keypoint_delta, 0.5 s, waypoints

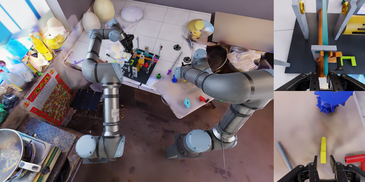R 421 1034 647, 11 99 0, -4 0 100, 34. L -64 1020 928, 44 88 -19, -42 1 -91, 18. Camera 1068, -2 89 47, 100 2 0

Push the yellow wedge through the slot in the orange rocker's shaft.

R501506500500500503501500494 L500500500507500517492500484
